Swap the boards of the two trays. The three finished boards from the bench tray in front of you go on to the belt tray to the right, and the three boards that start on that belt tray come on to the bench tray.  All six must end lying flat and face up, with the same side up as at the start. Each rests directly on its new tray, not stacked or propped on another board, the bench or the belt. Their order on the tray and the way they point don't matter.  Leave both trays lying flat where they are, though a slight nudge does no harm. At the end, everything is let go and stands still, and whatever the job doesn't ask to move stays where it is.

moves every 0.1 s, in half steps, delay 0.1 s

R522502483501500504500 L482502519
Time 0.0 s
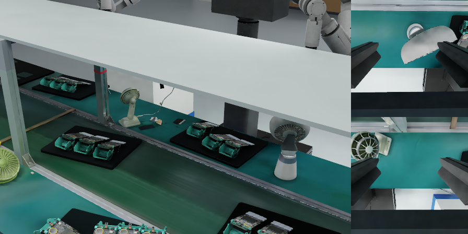C525 R423661746499600498421501561076e422626799 L615660604500600500420500559075e660628618

R549506468503500508500 L463502538500502500500
R574510449503498510500 L443506558500508500500e464496499
R585514436502498513500e534506422 L430510570499508498500e460490497
R586522428498496517500e536504428 L426514574499508498500
R580526424493492518500 L424516572498508501500
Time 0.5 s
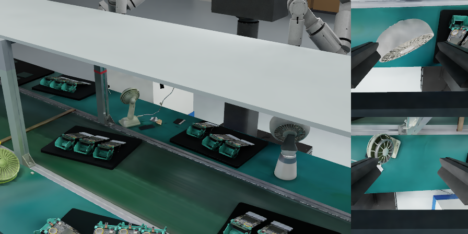C525 R438663735489599499422492562075e428628785 L603662618502600500422501563075e653629620

R571536418489490518500 L424522572498508504500e452502516
R562544413484490522500 L424526572496508505500e458500514
R546552415478488521500 L428532567494508505500
R532558416476486521500e520524510 L428538567495508506500
R515566421473486518500e509524531 L430546563492508509500
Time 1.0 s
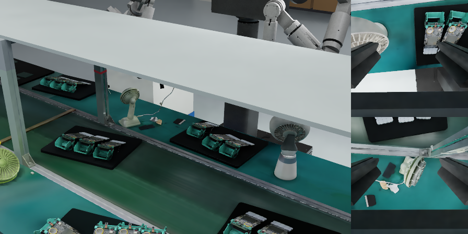C525 R452673711471594482419486557075e439632776 L583670637497600497427500568075e640632627

R507570420472484516500 L431552562491508512500
R496576422474484512500 L436558558491506514500
R491576422476484508500 L439564556488506517500
R480574420481486504500 L442568556486506518500
R476572418484486502500 L445570557486506521500
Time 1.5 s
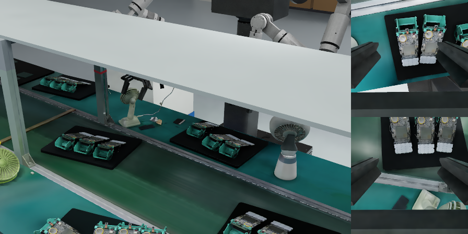C525 R452691688465582455413490548075e439637785 L566685653484598489432497573075e639639638

R466560415491488494500 L450572553484506522500
R461550412494488489500 L453576553482506523500e542538559
R453536408499488486500 L462568539487504520500e539532551
R451530409507488482500 L472560526491502514500
R457524420508490484500 L482544506495500506500
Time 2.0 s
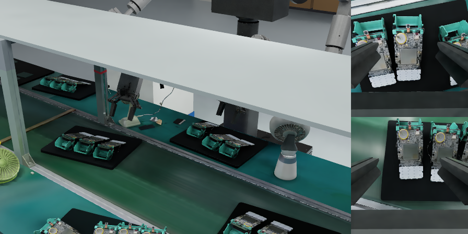C525 R441705665477582448407498537075e437635783 L554704667465591478437494577075e646647650

R465526431508492487500 L489532498
R486530458504496492500 L491520492
R499532478 L492514493
R502530493 L495506494
R503524498 L498500494
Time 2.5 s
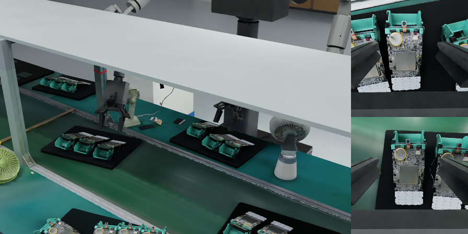C525 R434710652486585450406504533075e438629771 L552711667463590477437494578075e648648652

R506514501 L499498496
R505508504 L499498496
R504506505 L499498496
R504506505e511508502
R505506504e511508502
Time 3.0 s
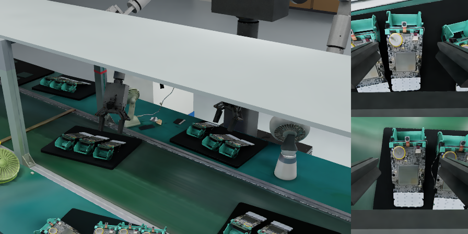C525 R434712651486585450406504533075e439629771 L551711667463590477437494578075e648648651

R504506502
hold
hold
hold
hold
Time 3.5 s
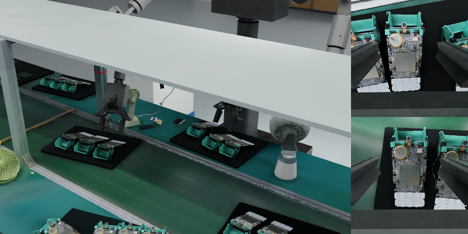C525 R435713651486585450406504533075e440630771 L551711667463590477437494578075e648648651

hold
R502522499 L494520495
R502544496 L488538487498500501500
R502552493502500499500 L489542486
R503548490 L489540488
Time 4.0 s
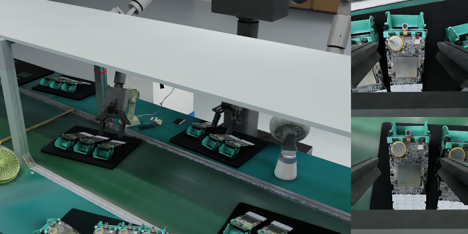C525 R434719651486585450406504533075e442631770 L549716665463590477437494577075e648648651

R502538493 L491532492
R501528492 L494524495
R500520493 L493518498
R502514493 L496514498
R500508497500500500479 L499508498500500500480
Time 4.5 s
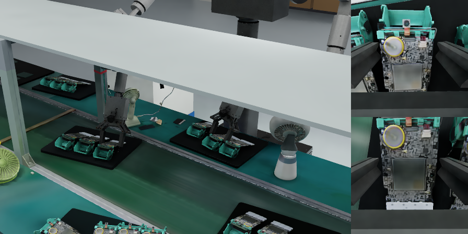C525 R435727649486586451406504533075e447632767 L548723663463590477437494577075e648648651

R502502499500500500479 L500502500500500500480
R500500500500500500485 L500500500500500500485
R500500500500500500491 L500500500500500500491
R500500500500500500491 L500500500500500500491
R500500500500500500491 L500500500500500500491
R497496502 L502496499
R493494508 L505492496
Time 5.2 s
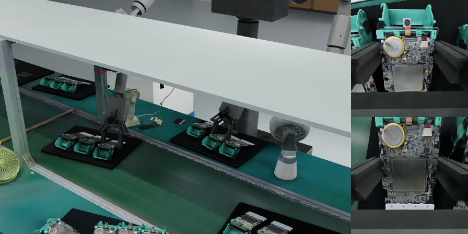C525 R435728649486586451406504533065e447632766 L547723663463590477437494577064e648648651

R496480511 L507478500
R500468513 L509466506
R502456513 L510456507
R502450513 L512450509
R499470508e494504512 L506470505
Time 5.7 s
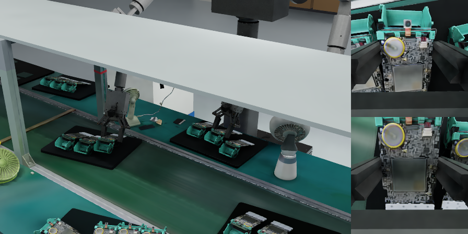C525 R435720652487586451406504533065e443632770 L550716665463590477437494577059e649648651

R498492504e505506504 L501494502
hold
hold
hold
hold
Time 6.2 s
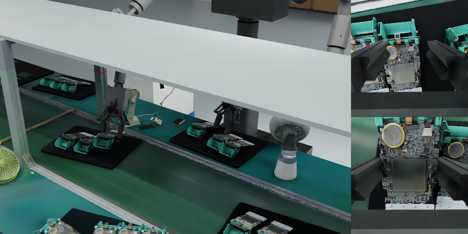C525 R435717653486586451406504533065e442632771 L550713665463590477437494577053e647647651

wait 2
L482490493501494494477
L465478484503490490477
L450474480503486488482
L446480475502482486500
L459502486503488490500
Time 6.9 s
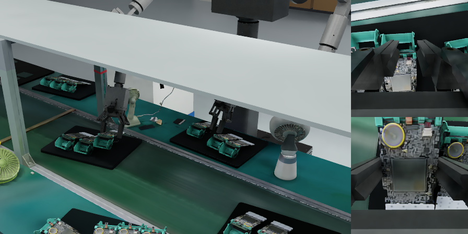C525 R435717653486586451406504533065e442632771 L543710661472593475430498572026e636645652

L475526494502494496500
L492540496
L497542500
L500536500
L500528500
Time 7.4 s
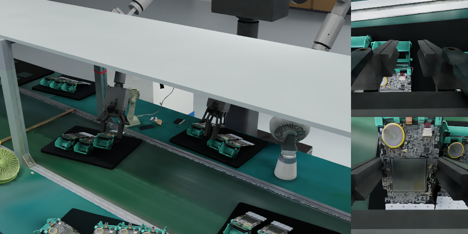C525 R435717653486586451406504533065e442632771 L539717659477594475427500568027e629643654

L500520500e501496492
L500516500e499494488
L499508498500500500473
L500502500500500500473
L500500500500500500482
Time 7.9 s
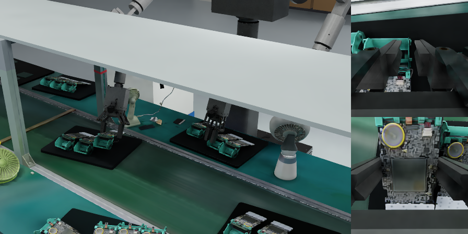C525 R435717653486586451406504533065e442632771 L539722659476594475427500568011e629643654

hold
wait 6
L490494507
L481488514
L476490518
L476496515
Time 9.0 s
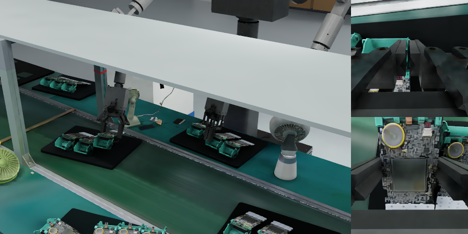C525 R435717653486586451406504533065e442632771 L537721660477594475427500568004e627643654

L484504512
L489506508
L495504504500500500526e493492490
L498500501500500500526e495492486
L499500498500502500523
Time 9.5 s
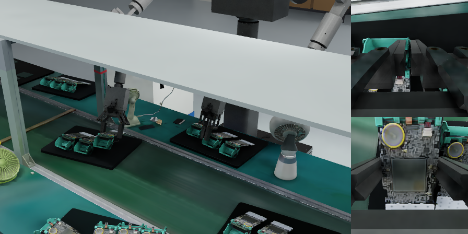C525 R435717653486586451406504533065e442632771 L534721663477594475427500568015e623641656

L498500501500502500506
hold
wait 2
L500472500
L503444500
L520430510498500501500
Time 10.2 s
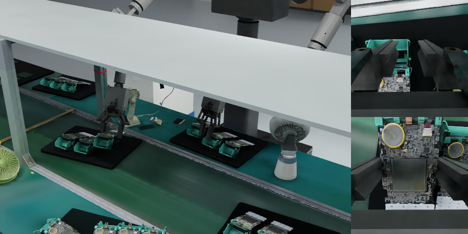C525 R435717653486586451406504533065e442632771 L533718664476594475428500569028e623641655

L537428519
L565452533497500502540
L586474548496500505540
L584502544497500502536
L568522534497500502517e550520507
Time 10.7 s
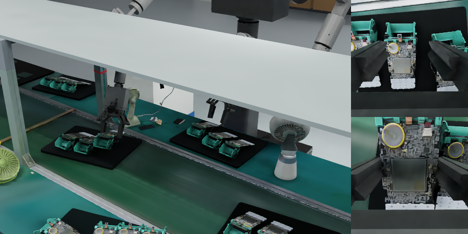C525 R435717653486586451406504533065e442632771 L548705672474593473428499569062e630644655

L536530515498500501506e532510499
L512534499
L496526495
L496518495
L499508498
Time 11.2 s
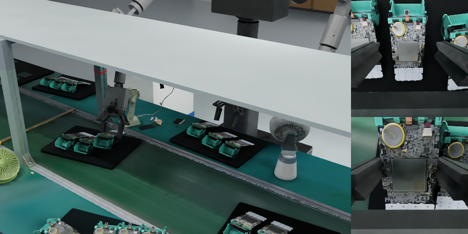C525 R435717653486586451406504533065e442632771 L554711674473592472427500569072e637646655

hold
hold
hold
L496520495
L494540492500498500500
L494546489
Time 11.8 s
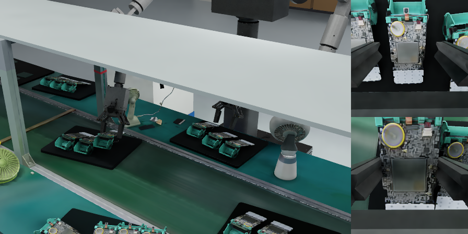C525 R435717653486586451406504533065e442632771 L553715673473592472427500569072e637647655

L493544490
L494534492
L495526494
L495518496
L498514497
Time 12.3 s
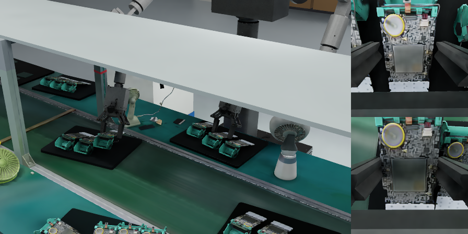C525 R435717653486586451406504533065e442632771 L552724671474592472427500568072e638647655

L499506498500498500482
L500502500500498500482
L500500500500500500486
L500500500500500500491
L500500500500500500491
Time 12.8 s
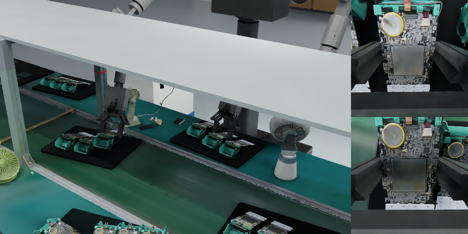C525 R435717653486586451406504533065e442632771 L551725671474592472427500568064e638647655

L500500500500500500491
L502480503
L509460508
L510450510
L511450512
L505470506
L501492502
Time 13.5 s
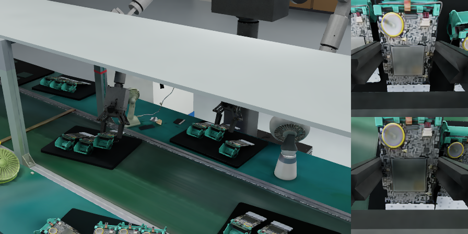C525 R435717653486586451406504533065e442632771 L554716673474592472427500568062e638647655

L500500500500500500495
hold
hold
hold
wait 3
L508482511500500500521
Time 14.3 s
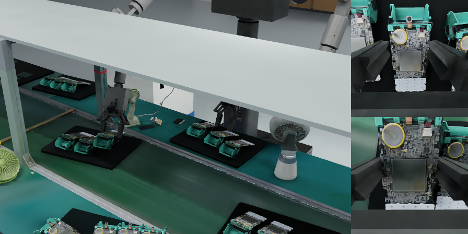C525 R435717653486586451406504533065e442632771 L554715673473592472427500568053e637647656

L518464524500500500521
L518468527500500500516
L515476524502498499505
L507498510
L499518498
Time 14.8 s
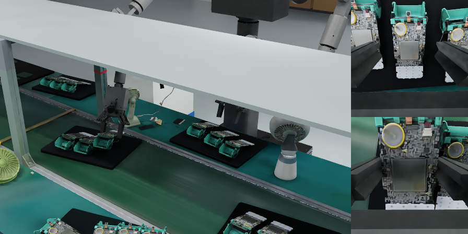C525 R435717653486586451406504533065e442632771 L557709678474592472426500568073e637647658

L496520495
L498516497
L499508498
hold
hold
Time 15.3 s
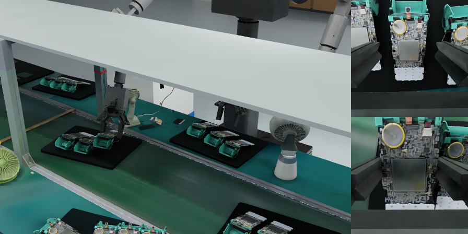C525 R435717653486586451406504533065e442632771 L557712677474593472426500567073e638648658

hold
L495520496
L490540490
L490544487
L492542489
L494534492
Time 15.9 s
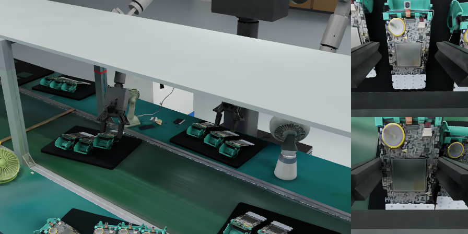C525 R435717653486586451406504533065e442632771 L555719676474593472426500567073e638648657

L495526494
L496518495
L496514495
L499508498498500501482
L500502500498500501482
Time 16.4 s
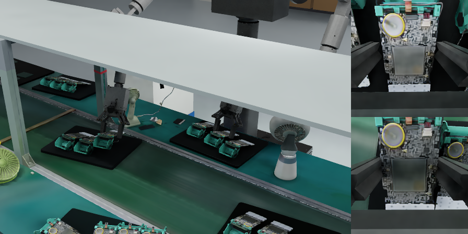C525 R435717653486586451406504533065e442632771 L554725674474592472426500567071e639648657

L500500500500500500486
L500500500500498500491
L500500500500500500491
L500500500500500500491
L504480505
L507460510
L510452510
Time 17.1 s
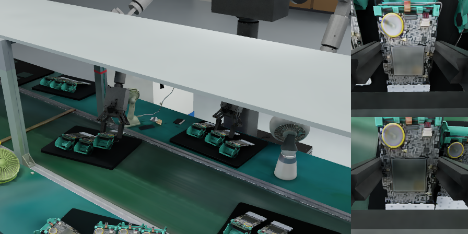C525 R435717653486586451406504533065e442632771 L554723675474592471426500567064e639648657

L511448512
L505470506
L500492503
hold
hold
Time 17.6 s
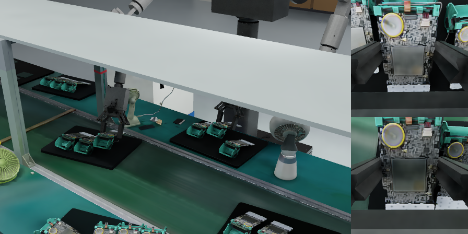C525 R435717653486586451406504533065e442633772 L556715677474592471426500567064e638648657

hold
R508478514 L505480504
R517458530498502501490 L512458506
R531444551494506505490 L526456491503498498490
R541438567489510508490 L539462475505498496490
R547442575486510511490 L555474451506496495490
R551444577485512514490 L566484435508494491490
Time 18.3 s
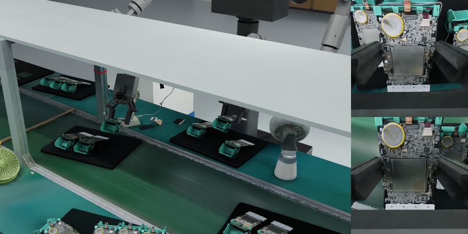C525 R443704664480582446408503538065e440637783 L562706674476593474425499566064e641647654

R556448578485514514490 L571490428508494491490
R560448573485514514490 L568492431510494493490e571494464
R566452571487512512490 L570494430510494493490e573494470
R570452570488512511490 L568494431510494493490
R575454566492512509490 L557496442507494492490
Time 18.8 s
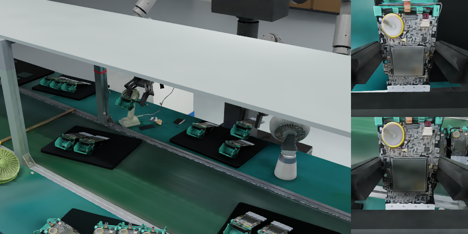C525 R458690683464571439413498550065e448646795 L580703655484597481422499562064e657645644

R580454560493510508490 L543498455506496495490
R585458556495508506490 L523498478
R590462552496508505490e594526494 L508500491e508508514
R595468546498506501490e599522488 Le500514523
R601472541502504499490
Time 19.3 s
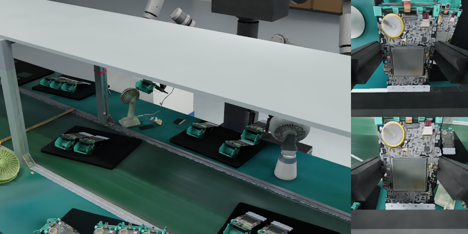C525 R480679698454565440418496557065e468653795 L587703648487598484421499561064e665644640

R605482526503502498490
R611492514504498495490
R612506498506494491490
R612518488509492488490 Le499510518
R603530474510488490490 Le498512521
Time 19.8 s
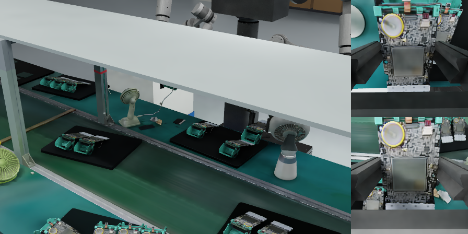C525 R507678703458570442417497556065e490654789 L587703648487598484421499561064e665644641

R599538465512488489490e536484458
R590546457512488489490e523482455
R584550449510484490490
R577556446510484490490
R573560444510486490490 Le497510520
